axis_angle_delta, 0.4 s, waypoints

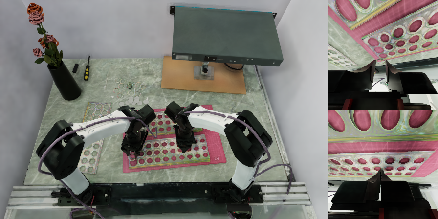R 190 -101 20, 0 0 -100, 7 -100 0, 0. L 160 119 50, -1 1 -100, -32 -95 0, 30. Camera -170 6 949, 52 -2 -85, -2 -100 1

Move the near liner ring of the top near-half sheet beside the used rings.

right position: -0.4 -0.6 -0.4; rotation: -0.87 0.48 0.07 1.1
left position: 7.1 0.9 1.5; rotation: -0.29 -0.95 -0.10 5.5; gripper: 2.0
